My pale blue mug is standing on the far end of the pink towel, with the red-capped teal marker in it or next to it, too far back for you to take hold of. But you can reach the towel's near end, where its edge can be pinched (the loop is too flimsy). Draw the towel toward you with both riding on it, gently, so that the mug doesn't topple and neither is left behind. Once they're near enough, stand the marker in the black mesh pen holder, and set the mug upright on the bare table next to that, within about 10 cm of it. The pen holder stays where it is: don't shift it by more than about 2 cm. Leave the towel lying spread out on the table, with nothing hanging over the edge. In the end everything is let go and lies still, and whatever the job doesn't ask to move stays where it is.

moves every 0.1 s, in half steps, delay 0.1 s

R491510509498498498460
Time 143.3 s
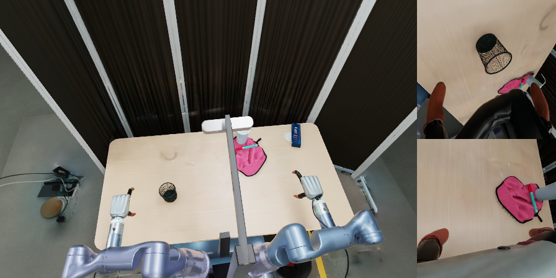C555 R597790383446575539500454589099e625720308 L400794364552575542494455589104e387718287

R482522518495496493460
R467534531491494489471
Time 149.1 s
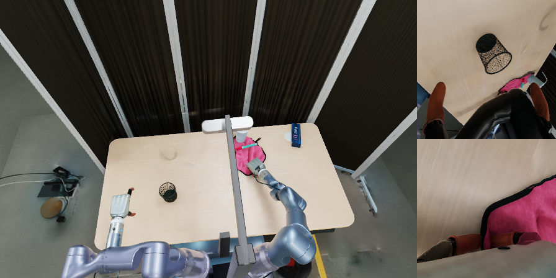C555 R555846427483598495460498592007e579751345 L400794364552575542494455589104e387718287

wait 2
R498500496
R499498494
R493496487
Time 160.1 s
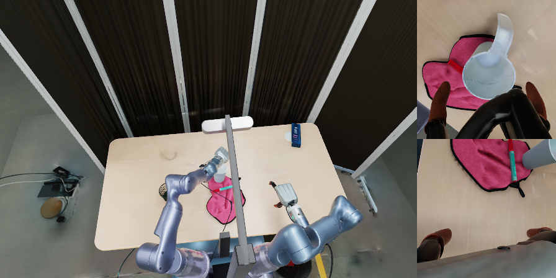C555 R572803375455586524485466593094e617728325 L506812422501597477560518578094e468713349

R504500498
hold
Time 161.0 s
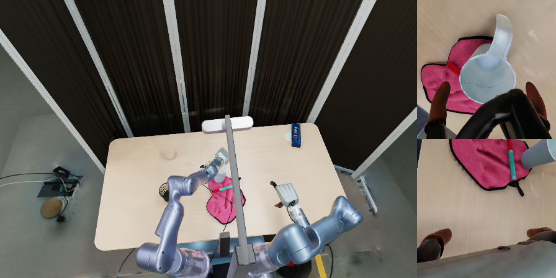C555 R573802375455585525486465593094e618728324 L506816422499597477560519577094e470717348

L499544488
L499534490
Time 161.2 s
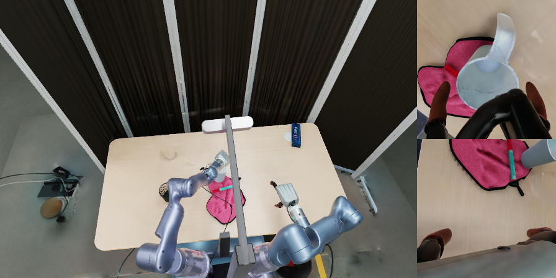C555 R573802375455586525486465593094e618728324 L506820421499597477560519577094e469720348

L499526492
L498512498500498498460
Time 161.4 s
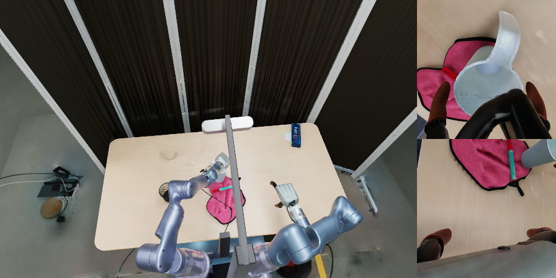C555 R573802375455586525486465593094e618728324 L506823420499597477561519577094e469723348

L498504500500498498460
L498500502500500500460
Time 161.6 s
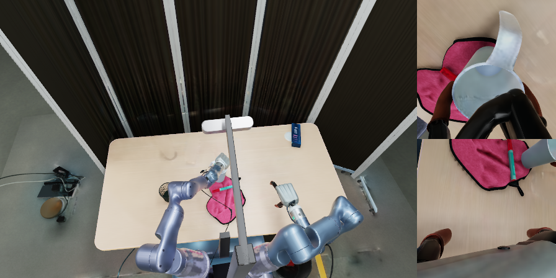C555 R573802375455586525486465593094e618728324 L506824420499597477560519577075e468724348

L498500500500500500460
L498500500500500500460
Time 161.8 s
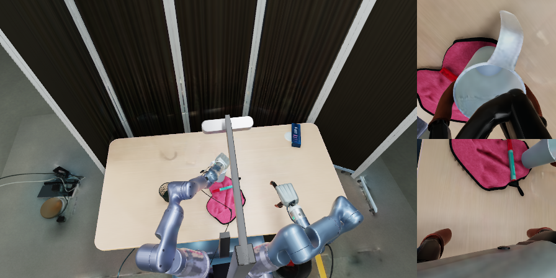C555 R573802375455586525486465593094e618728324 L506824420499597477560519577074e468724348

L500500500500498500460
L500492502502498498490
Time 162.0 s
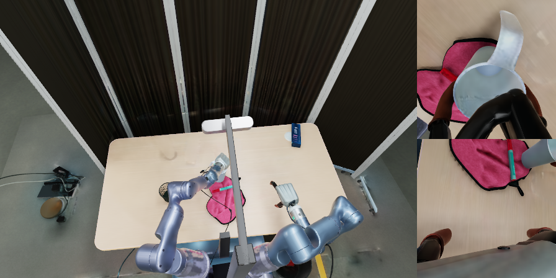C555 R573802375455586525486465593094e618728324 L506824420499597477560519578074e468724348

L500486500506500501490
L498468502512500499490
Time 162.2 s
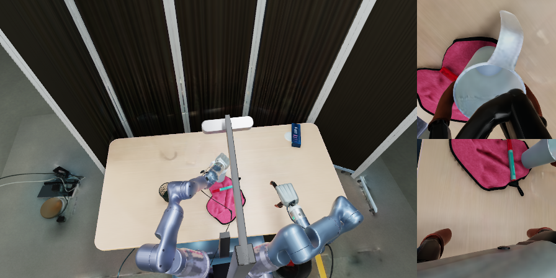C555 R573802375455586525486465593094e618728324 L506823419500597478560518578074e467724348

L498454504516500500490
L497456508516500500490
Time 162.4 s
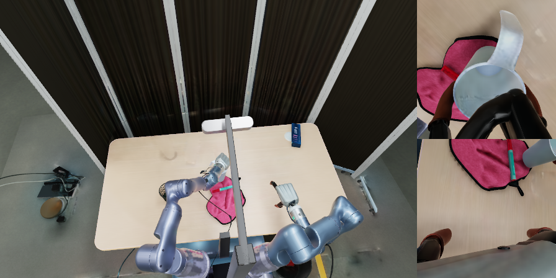C555 R573802375455586525486465593094e618728324 L506820419500598482560515578074e465722349

L497466508512500499490
L498482504506500499490
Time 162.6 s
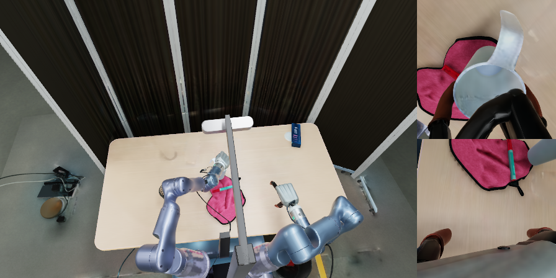C555 R573802375455586525486465593094e618728324 L506816419500599487561511579074e463720350

L498492504
L498498502
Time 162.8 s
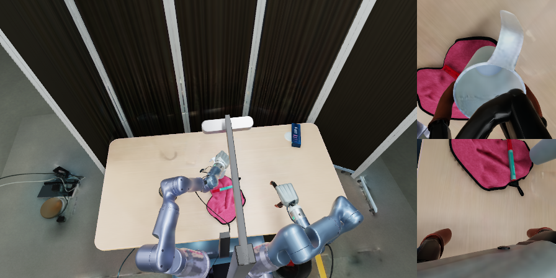C555 R573802375455586525486465593094e618728324 L506815420500599488561509579074e462719350

hold
hold
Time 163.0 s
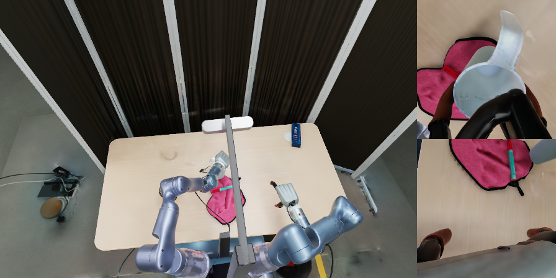C555 R573802375455586525486465593094e618728324 L506815420500599488561509579074e462719350

L500496502
hold
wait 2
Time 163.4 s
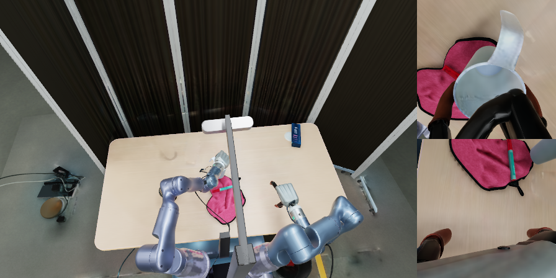C555 R573802375455586525486465593094e618728324 L506815420500599489561509579074e462719350

hold
L488502495
L477502488
L454504475502500502490
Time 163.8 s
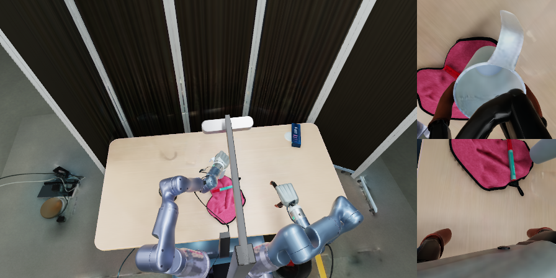C555 R573802375455586525486465593094e618728324 L505815419501599488561509579074e460719350

L441504468
L443504472502498500490
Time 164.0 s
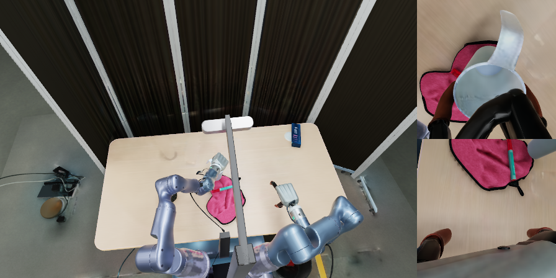C555 R573802375455586525486465593094e618728324 L500816416500599489561509579074e456718351

L440502474504498500490
L437504468
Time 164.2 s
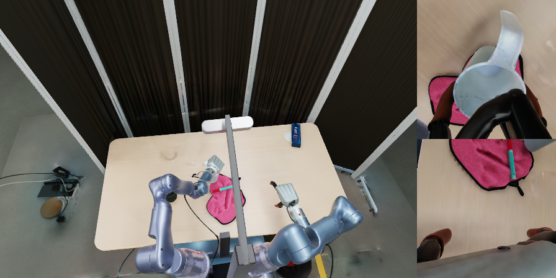C555 R573802375455586525486465593094e618728324 L495816413501599490560508579074e450718351

L431506463
L431504465504500502490
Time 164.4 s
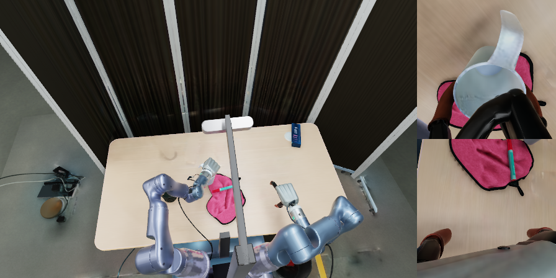C555 R573802375455586525486465593094e618728324 L489816409501600490560507579074e445717351

L431504467
L431506465
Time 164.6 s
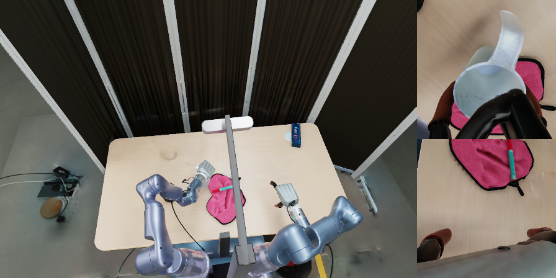C555 R573802375455586525486465593094e618728324 L482817406500600492560507579074e439717350

L431508465502500502490
L431510463
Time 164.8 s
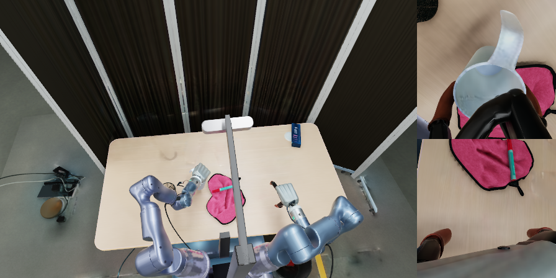C555 R573802375455586525486465593094e618728324 L476817402500600492560506579074e433718348

L437510466502500500490
L443520470
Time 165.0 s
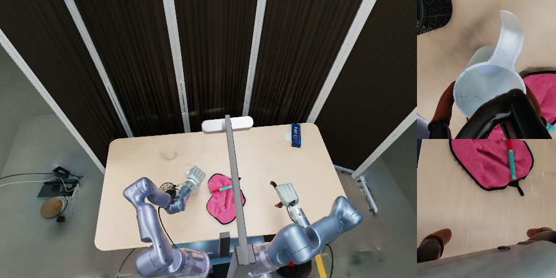C555 R573802375455586525486465593094e618728324 L469818398500600493561506579074e428718346

L445530470504498502490
L462538476
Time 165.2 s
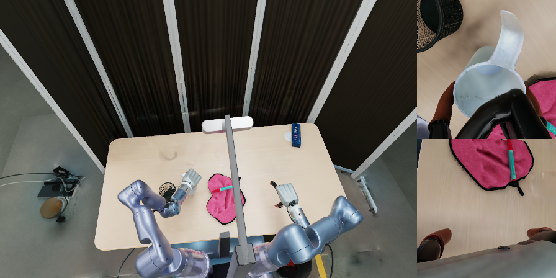C555 R573802375455586525486465593094e618728324 L464820396500600494560505580074e424720344

L482542484
L495532493
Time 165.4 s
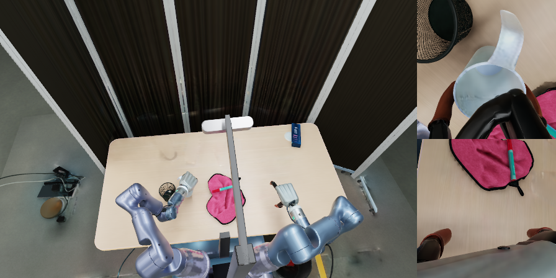C555 R573802375455586525486465593094e618728324 L460824394499600495560505580074e422724343

L496524496
L500512496
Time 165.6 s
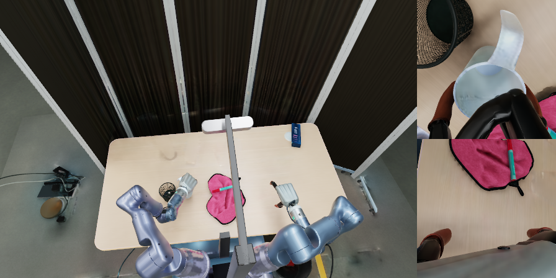C555 R573802375455586525486465593094e618728324 L460826394499600495560504580074e422726342

L500506496
L500504496498502500531
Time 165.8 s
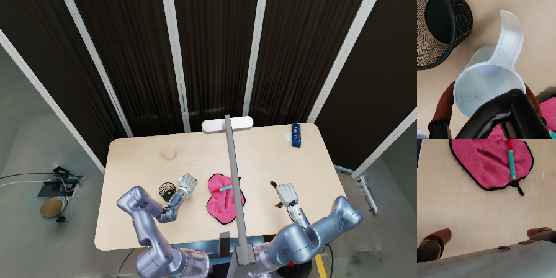C555 R573802375455586525486465593094e618728324 L460827394499600495560504580074e422727342

L500504496498502500531
L498502498500500500523
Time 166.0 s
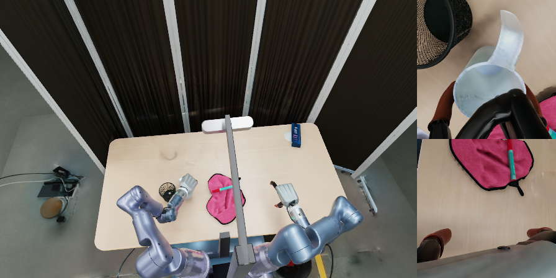C555 R573802375455586525486465593094e618728324 L460827393500600495560504580083e422727342

L498504498500500502505
hold
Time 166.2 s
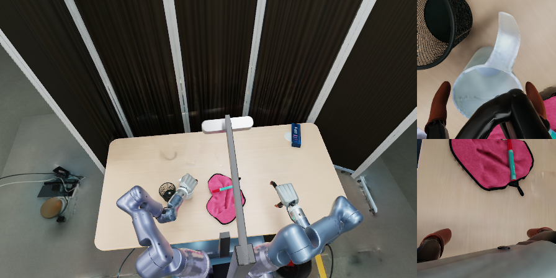C555 R573802375455586525486465593094e618728324 L460827394499600495560504580093e422727342

hold
hold
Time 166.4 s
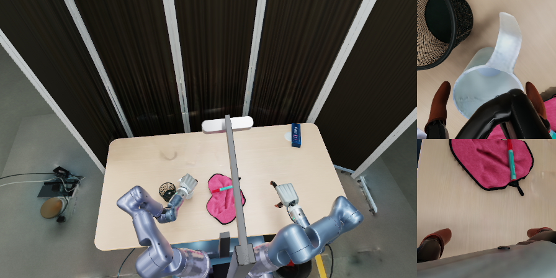C555 R573802375455586525486465593094e618728324 L460827393499600495560505580094e422727342

L500488498
L500478500
L498448504
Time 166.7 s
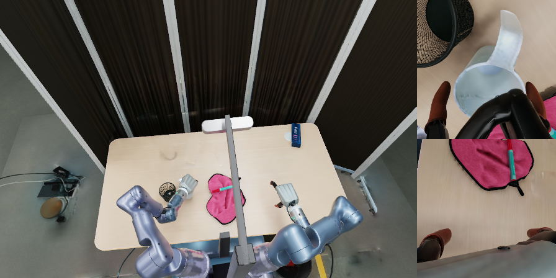C555 R573802375455586525486465593094e618728324 L460827393499600494560505580094e422726342

L500424504
L499426508
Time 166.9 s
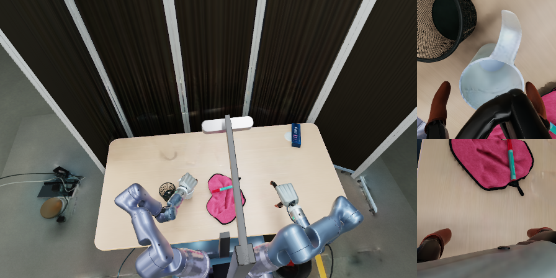C555 R573802375455586525486465593094e618728324 L460821392499600494560506580094e421721343

L497442508
L498470504
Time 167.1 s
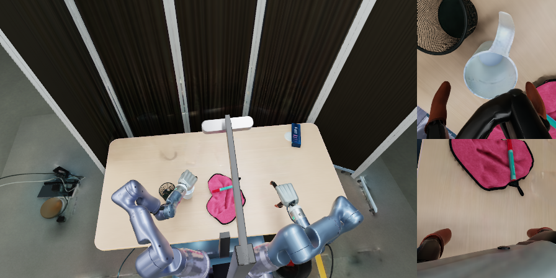C555 R573802375455586525486465593094e618728324 L460815393499600494560505580094e420715343

L500488502
hold
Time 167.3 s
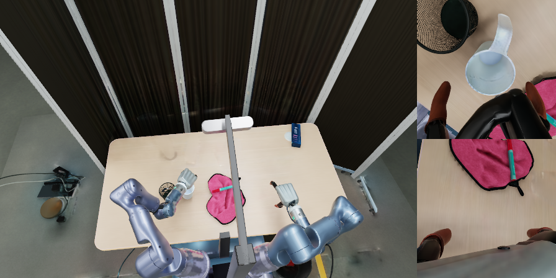C555 R573802375455586525486465593094e618728324 L460812393499600495560505580094e420713343

hold
hold
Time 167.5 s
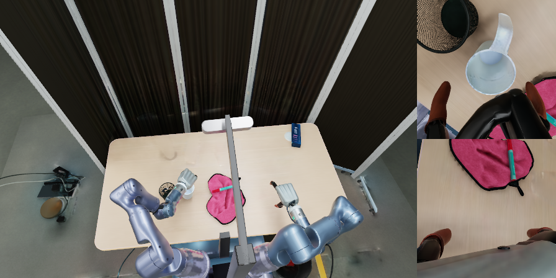C555 R573802375455586525486465593094e618728324 L460812393499600494560505580094e420713343

hold
L508500503498496496460
L516504504499492494460
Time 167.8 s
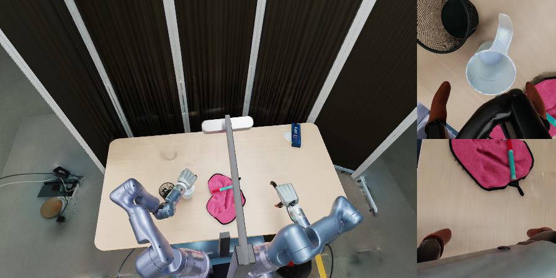C555 R573802375455586525486465593094e618728324 L460812393499600494560505580085e420713343

L536512504497482490460
L550518503493474485482
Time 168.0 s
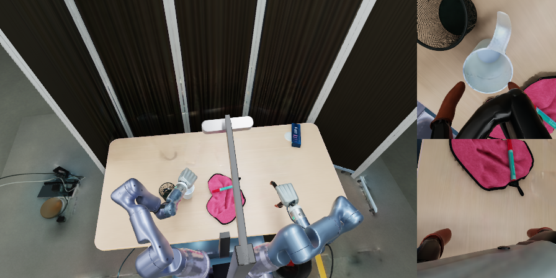C555 R573802375455586525486465593094e618728324 L461813394502600494556504583049e422714344

L562522504492470481493
L562524504492468481500
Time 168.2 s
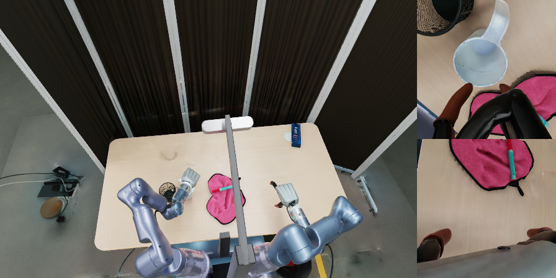C555 R573802375455586525486465593094e618728324 L467814394508599492548503588034e426717346

L564524502492468481500
L564522502494468479500
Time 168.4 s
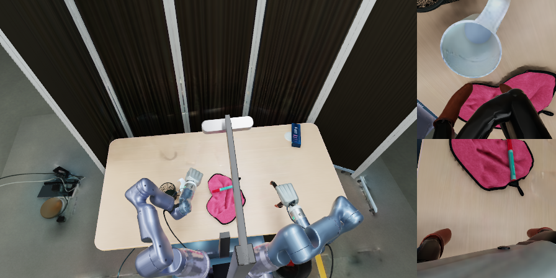C555 R573802375455586525486465593094e618728324 L472817395516598491537503593034e431721347

L564522502494468479500
L562524500492468481500
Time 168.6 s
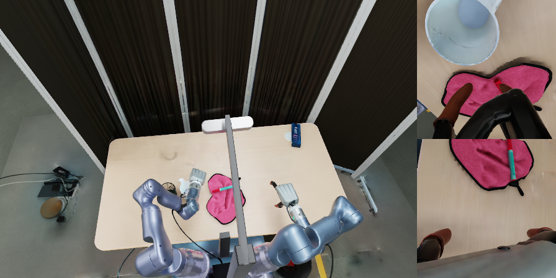C555 R573802375455586525486465593094e618728324 L478818396524597491526502596034e436725348

L564524500492468481500
L562524502492468481500
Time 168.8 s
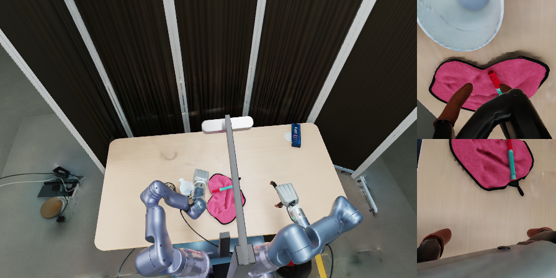C555 R573802375455586525486465593094e618728324 L484821396531595492515504599034e442729348

L560526500492470481500
L556528500494472483500
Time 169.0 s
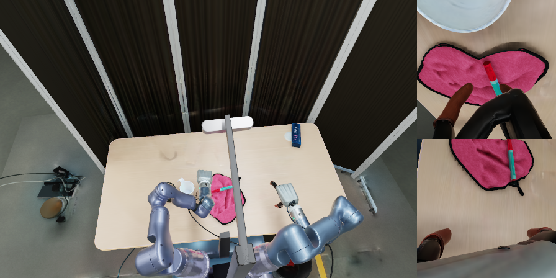C555 R573802375455586525486465593094e618728324 L490823397538592493504505600034e447733348

L536520498495482489500
L522524496497490494500
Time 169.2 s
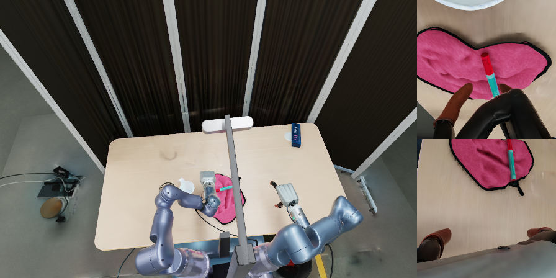C555 R573802375455586525486465593094e618728324 L495825397543590495496507600034e452736347

L516528502499490494500
L518530498497492494500
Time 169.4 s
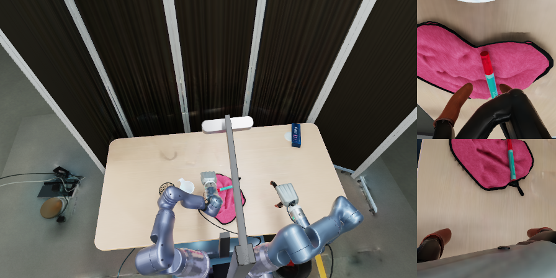C555 R573802375455586525486465593094e618728324 L496827398545589496492508599034e454738346

L517524496496496496500
L510516497e520500498
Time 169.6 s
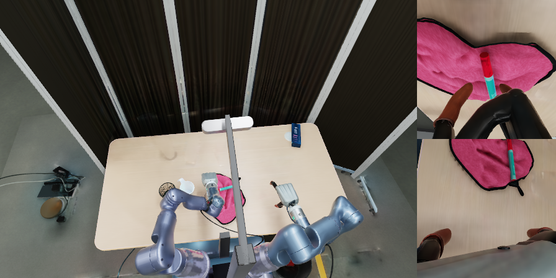C555 R573802375455586525486465593094e618728324 L498830398547588497490509599034e456740345

L508514497500498498500e518496500
L504512500
